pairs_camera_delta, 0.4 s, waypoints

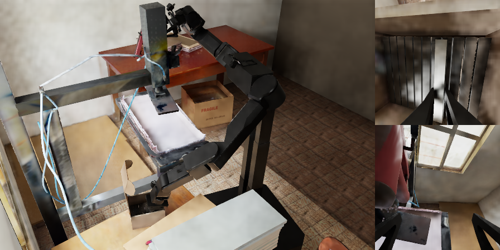R -137 -476 1698, -87 50 -4, -43 -70 57, 99. L -172 418 1661, -33 70 63, 91 7 40, 14. Camera 1330, 0 -83 -56

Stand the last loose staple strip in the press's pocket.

L: position x=-1 y=-10 z=-6 rotation rx=-0.1 ry=-0.4 rz=-0.7 grip=-14
